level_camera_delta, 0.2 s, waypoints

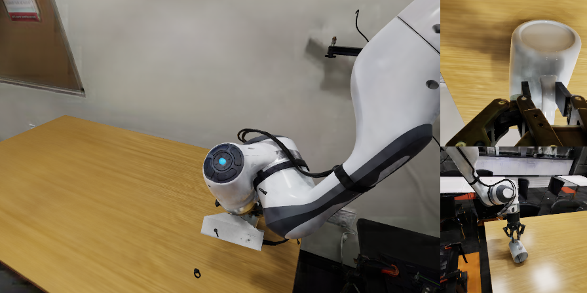R 63 515 459, 18 87 47, -94 1 35, 34. Camera 618, -1 54 84, 100 1 0

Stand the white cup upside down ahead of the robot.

R496499505503499499501
